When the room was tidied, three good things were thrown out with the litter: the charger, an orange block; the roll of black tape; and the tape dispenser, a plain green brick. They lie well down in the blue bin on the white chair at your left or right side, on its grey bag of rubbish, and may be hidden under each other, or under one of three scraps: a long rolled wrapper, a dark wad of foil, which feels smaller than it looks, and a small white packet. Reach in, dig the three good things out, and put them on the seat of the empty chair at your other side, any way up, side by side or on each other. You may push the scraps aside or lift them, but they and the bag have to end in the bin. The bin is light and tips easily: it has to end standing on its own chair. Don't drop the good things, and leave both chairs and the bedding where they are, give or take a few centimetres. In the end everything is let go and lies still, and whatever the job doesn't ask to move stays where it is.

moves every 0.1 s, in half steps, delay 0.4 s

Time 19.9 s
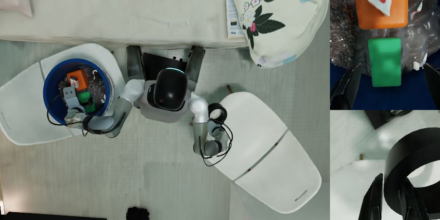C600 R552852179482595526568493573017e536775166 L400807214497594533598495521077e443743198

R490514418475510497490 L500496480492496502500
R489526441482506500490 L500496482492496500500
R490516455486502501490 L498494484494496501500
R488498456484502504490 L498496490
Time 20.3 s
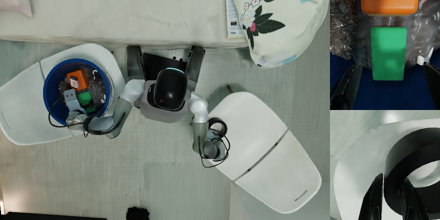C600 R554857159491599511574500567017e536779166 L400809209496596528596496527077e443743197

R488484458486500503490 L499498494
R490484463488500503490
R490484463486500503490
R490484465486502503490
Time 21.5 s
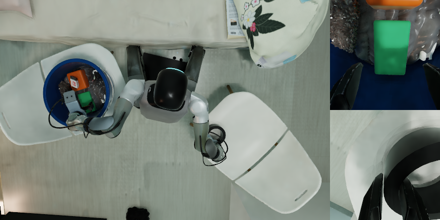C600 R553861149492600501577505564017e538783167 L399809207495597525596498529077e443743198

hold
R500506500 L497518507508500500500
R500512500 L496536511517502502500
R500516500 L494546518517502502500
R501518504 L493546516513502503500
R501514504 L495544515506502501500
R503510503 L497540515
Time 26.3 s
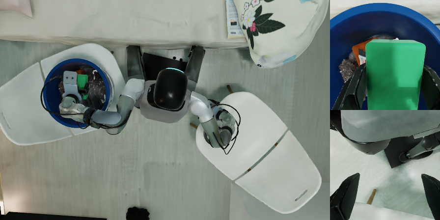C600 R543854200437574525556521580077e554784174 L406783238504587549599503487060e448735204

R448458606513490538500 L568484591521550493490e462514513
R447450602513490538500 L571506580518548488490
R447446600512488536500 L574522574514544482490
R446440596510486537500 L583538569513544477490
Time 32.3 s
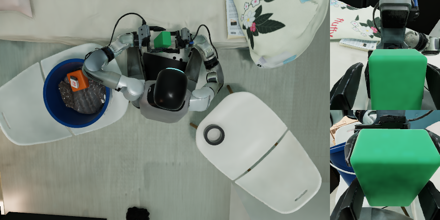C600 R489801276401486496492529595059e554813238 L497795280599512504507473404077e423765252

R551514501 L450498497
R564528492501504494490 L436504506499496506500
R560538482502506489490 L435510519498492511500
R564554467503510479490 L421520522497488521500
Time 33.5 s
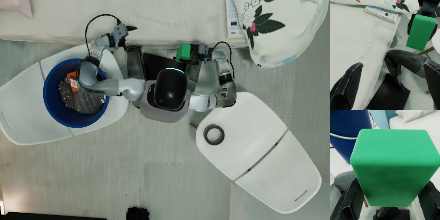C600 R514820263401514510513528595059e568806215 L465799283589542518532473409072e421753237

R588570425500504436490 L386470466477458534500
R591564422500502436490 L391462461481456533500
R595558419500500434490 L394458458481454533500e534470468
R599546412498498435490 L401456451481454533500e535472474
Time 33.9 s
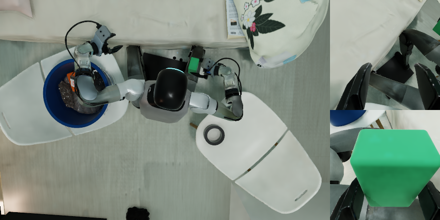C600 R528835248413547516529523593059e571795200 L443797279571564531558473423054e424747225

R602538405495494433490 L404458446481452533500
R605524401493492434490 L406462437478452532500
R605514394491492434490 L411466432476452530500
R604506387487490435490 L414480419473450525500
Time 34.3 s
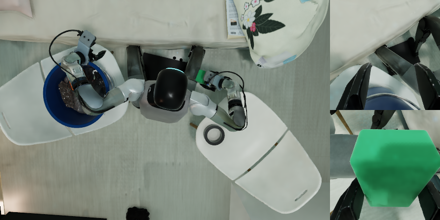C600 R543846233436576516538513592059e570783191 L425790271547580537580479444054e430740219

R602502381486490438490 L416488410470450523500
R597508374482490440490 L422502401467450518500
R591514365481492443490 L427508393464452514500
R576524362478492450490 L438514399465456510500
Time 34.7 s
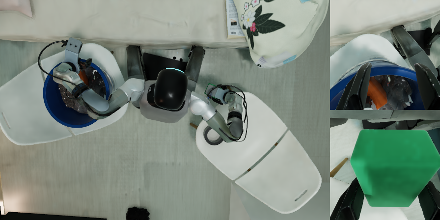C600 R560850215468594511539502592059e564774181 L410784261521591535595489470054e436735217

R559530362478492458490 L448516407467462509500
R545530373478494466490 L460512423473468508500
R536526385479496472490 L467508434479474507500
R520532416482498482490 L476502456485482505500
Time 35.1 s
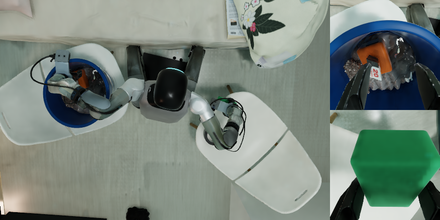C600 R576852197502600507535493593059e556771175 L398786245506598521600494497054e437734218

R509540439486498491490 L484496473491488506500
R502526452487500497490 L490494484495492505500
R499508451485500497490 L491492486497494505500
R498496455485500499490 L491492488497494505500
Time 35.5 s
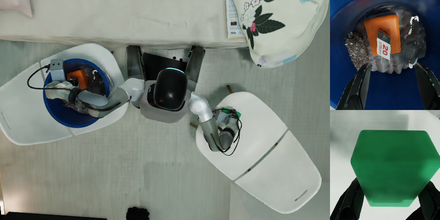C600 R583858183521598502531491595059e552774172 L393789234503600508599496512054e436735219

R499496461487500499490 L491492488497494505500
R500494463487500499490 L492494492497496505500
R500494463489500498490 L494496493
R499496469491500498490 L497498497
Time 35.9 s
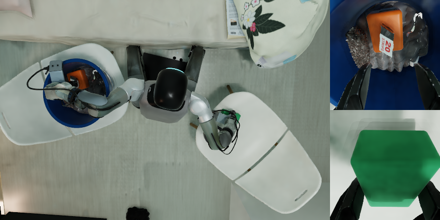C600 R584863181523597502530491595059e552779172 L393789233502600507599497514054e435735219

R500498480494500499490
R500498490
R499498494
hold
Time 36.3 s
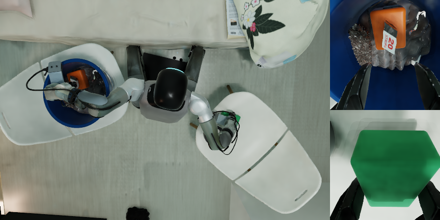C600 R584863178524597499530494595059e552778172 L392788232500600506599499516054e436735219

hold
hold
hold
R500506500 L498522502502504500500
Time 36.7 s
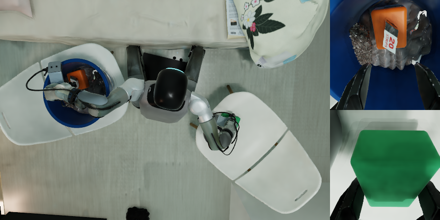C600 R584863176524597497530496595059e552778171 L391788232500600505599499516054e435735219

R500512500 L497546507502510500500
R500516500 L497564507502510498500
R502514500 L497568507500508498500
R500512500 L499560504
R500510502 L501550504
R500506502502500500520 L503544503
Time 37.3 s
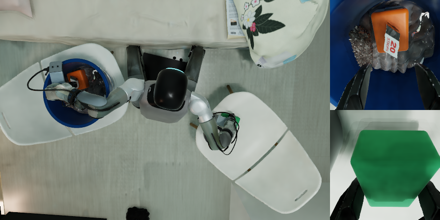C600 R584864176524597497530496595059e552779172 L391793232500600506599499513054e434736218

R500504502502500500520 L503542505
R501502504502500500516 L503536505
R498502502 L503528505
R498502502 L503518503
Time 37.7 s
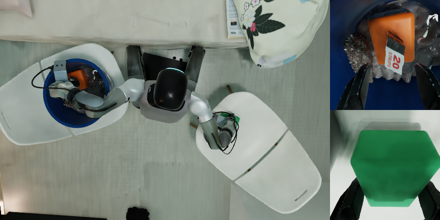C600 R584865176524597496529497595060e552780172 L390803233500600506599500511054e431739217

R499502504 L505514503
L505508505502502498460
L505506505502502498460
L503504505502502498460
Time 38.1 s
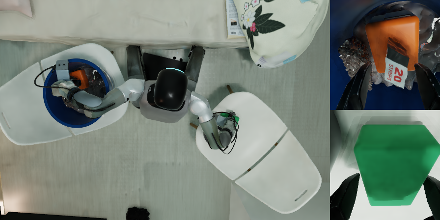C600 R584865176524597496529496595077e552780172 L390808233500600506599500511054e429741217

L503504505502502498476
L503504505502502498476
L503504505502502498476
R500490500 L503486497
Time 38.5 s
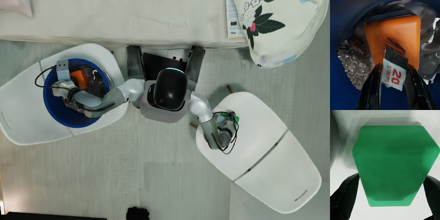C600 R584865176524597497530496595077e552780172 L390809233500600505599500511025e429742217

R498480500 L503468487
R496460501 L506468456500500502490
R497444505 L507478429
R495436507 L517506404496498501490
R497436513 L521524395
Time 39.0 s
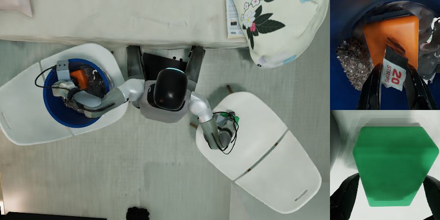C600 R583865176524597497529496596077e552779172 L391808233501600506599498511025e429741216

R499450515 L525550400
R499462513 L526566408
R502480508 L527574428495504497490
R501490504 L524570441494504499490
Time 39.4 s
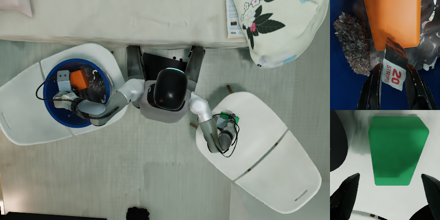C600 R582855175524597496529497596077e550771171 L392806221499600508599500512025e434741209

R500496502 L514562464494502499490
R502496500 L505554478e493534479
R502496498 L500530490e495522489
R501496496 L497508486495500503490
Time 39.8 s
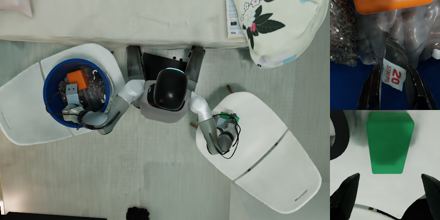C600 R582850177524597497528496596077e549766171 L397817207501600509599498511025e436746200

L497496488494500501534
L498496492496500501534
L499496494496500501527
L499496496496500501507
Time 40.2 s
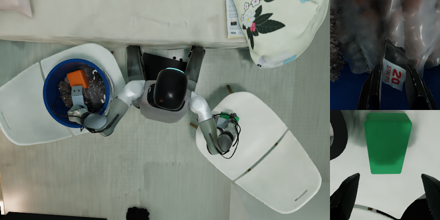C600 R582849177524597498528495596077e549765171 L399826205502600509599497510025e435752196

L499496496
hold
hold
L500474498
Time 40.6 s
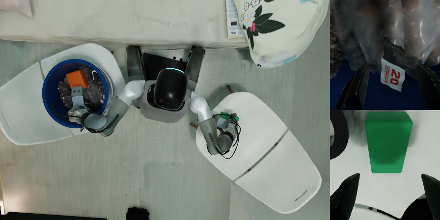C600 R582849177524597497529495596077e549765171 L398826204501600507599498511057e435752196

L499452496
L495442515506500501500
L492444539513496501500
L486446567526488504521
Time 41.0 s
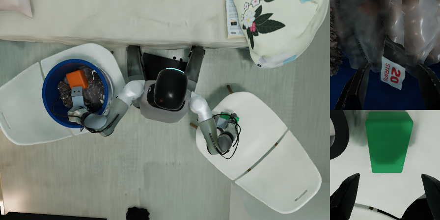C600 R582849177524597497529495596077e549765171 L398825203501600506599498511057e435751197

L482446586534482505521
L480452595538478504511
L480456593538478504500
L482464576533480503500
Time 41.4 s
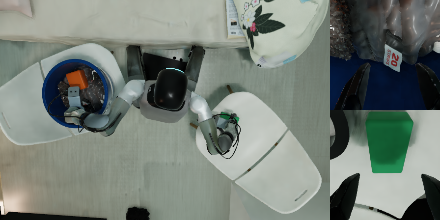C600 R582849177524597497529495596077e549765171 L397816206500600508599499512062e437746198

L483470561527484502500
L489482535517490502500
L494490518509494502500
L497496505
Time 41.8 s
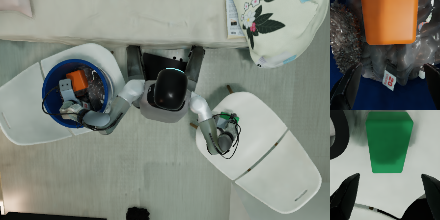C600 R582849177524597497529495596077e549765171 L394808220496596527597498523077e438744200

L499498504
L499498504
L499498504
L498498502
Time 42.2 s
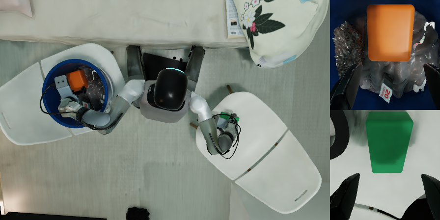C600 R582849177524597497529495596077e549765171 L393805226493594534596497528077e437744201

hold
hold
L495514507
L490530512502500500500
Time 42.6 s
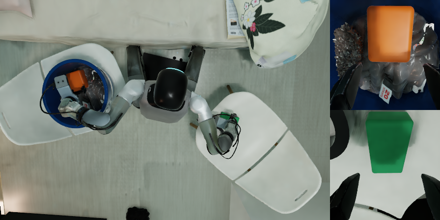C600 R582849177524597497529495596077e549765171 L393805226493593535596496528077e437744201

L491542514
L492546512
L494544510
L496542511
L496540509
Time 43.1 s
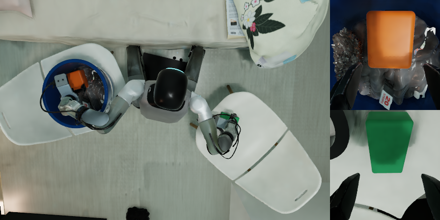C600 R582849177524597497529495596077e549765171 L392808229493593537596496527077e435746201

L498538509
L497532507
L499526504
L500518502
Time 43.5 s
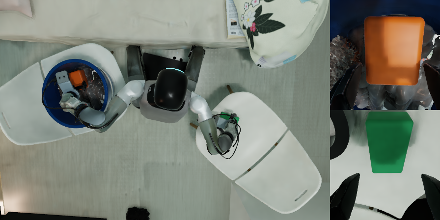C600 R582849177524597497529495596077e549765171 L391815232493593537596496528077e432750201

L500512500
L500508500500502500460
L502506500500502500460
L502504498498502500460
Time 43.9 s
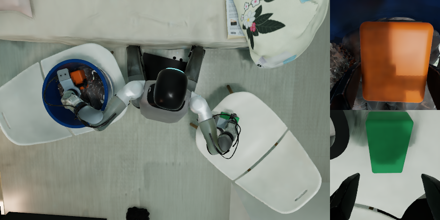C600 R582849177524597497529495596077e549765171 L390820233493593537596496528077e429753201

L502504500498502500460
L502504500498502500460
L502504500
L502504500
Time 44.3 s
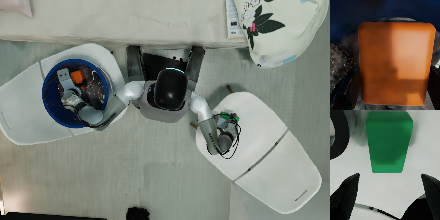C600 R582849177524597497529495596077e549765171 L390821233493593537596496529073e429753201

L502504498
hold
hold
R487508517500502508500 L502478498
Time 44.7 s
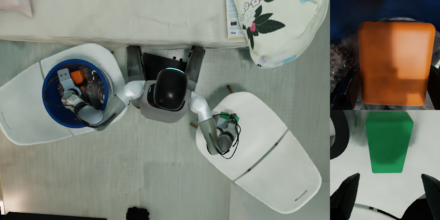C600 R582849177524597497529495596077e549765171 L390821234493593537596496528073e429753201

R477516534502504516500 L501452496
R459526556506506527500 L501426494502502500490
R448530569507506533500 L498408500511504504490
R434530580507506541500 L502394500514508507490
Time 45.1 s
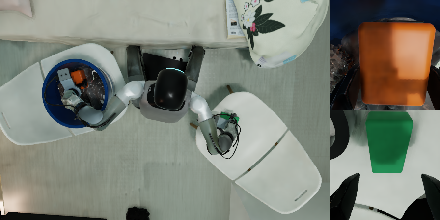C600 R582849177524597497529496596077e549765172 L390821233493593537596496528073e429753201

R426528588508506545500 L504384499517510511490
R420522592509508549500 L513372511520518514490
R416516593509508549500 L518364518520522516490
R416508593507508550500 L527374537522526516490
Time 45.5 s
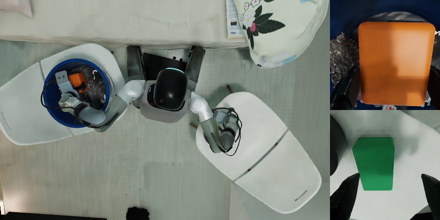C600 R576853186509600498533498595077e553768173 L391810230494594535596496527073e434747202

R414500593507508550500 L533386554523530513490
R416490591508506552500 L545406580524538507490
R413482589508506552500 L551418597524542505490
R417472588506504552500 L562442613524550499490
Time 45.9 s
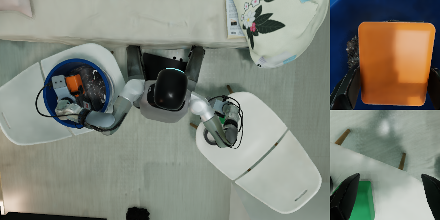C600 R564857202482598504536503593077e559775177 L394790230491590543598501518073e442740201

R419464586506504552500 L572462621523554495490
R421454585506504554500 L580484617522558489490
R422448583504502554500 L582494611522558487490e461512517
R428442580504500552500 L586510600520556481490
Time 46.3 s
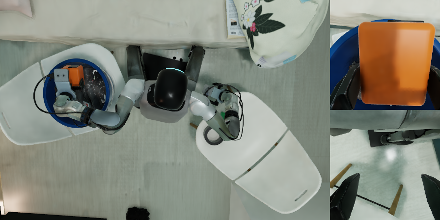C600 R551855219455589510538509592077e565783183 L401776242499585553600503497073e445737203

R433438577503500551500 L590520589518554480490
R437432574503500551500 L595534575513554477490
R439428575504500552500 L600538570515554474490
R441422575502498553500 L610540561514552470490
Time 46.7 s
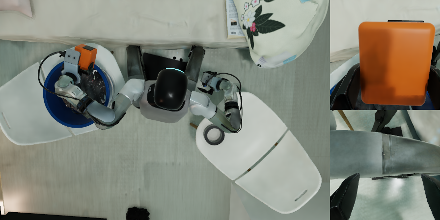C600 R540849232433573514537516592077e568790188 L413776260522579557594497467073e441736207

R444420572502496553500 L615540556513550468490
R448416571501494551500 L623538544511546465490e451554556
R450414571501492549500 L627534537512544464490e457558563
R454410570500492547500 L630528524510542463490
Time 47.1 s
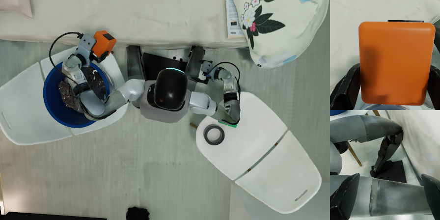C600 R528837248413546517531524592077e569799198 L432786275555570546574485435073e429742215

R456408567498490548500 L630528514506538464490
R463410564499488543500 L634512503507534457490
R466412559499488541500 L636498496508532453490
R474422549500488535500 L620484487506526456490
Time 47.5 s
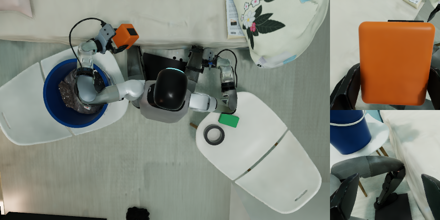C600 R520825260404521517523530593077e568806208 L451795282576557530551475417073e421750226

R478426540501490531500 L606474487507522457490
R485438532503490522500 L581466488506514464490
R487444525504492518500 L567466489505512468490
R491460514506494509500 L538468496506506480490
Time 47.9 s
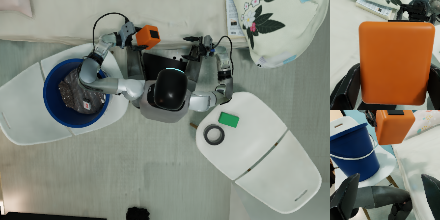C600 R513810273401491512508537592077e563811222 L478803282592537507521465409073e420759243

R493470506507494505500 L520470500507504486490
R494476501508496500500 L507472505508500490490
R496476501510496500500 L507472505508502490490
R496476499510496500500 L507472503506502490490
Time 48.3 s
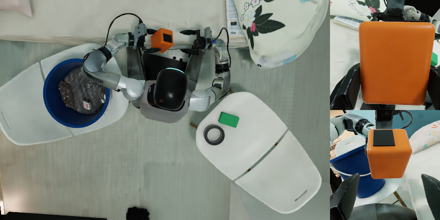C600 R511803279403478509500540592077e561812230 L491803278597522498507461408073e423764251

R496476499510496500500 L507472503506502490490
R498482498508496500500 L507476503506502492490
R498490500 L504484501505502495490
R500494500 L502492502
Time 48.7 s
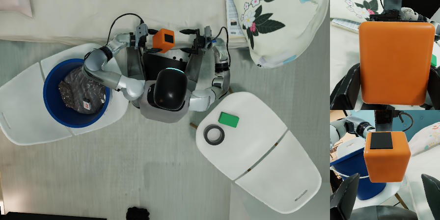C600 R510802279403477509499541591077e560812230 L492803278598521498506462408073e423765252

L500496500
hold
hold
hold
